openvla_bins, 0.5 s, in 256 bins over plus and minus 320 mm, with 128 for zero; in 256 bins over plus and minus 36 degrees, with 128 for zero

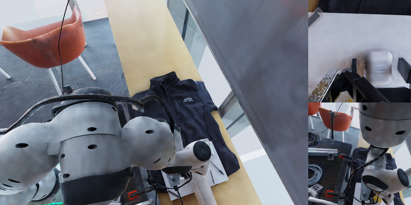R 108 313 944, -16 45 88, -35 -86 37, 66. Camera 1020, 0 -43 -90

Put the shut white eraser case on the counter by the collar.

128 128 128 128 128 128 76
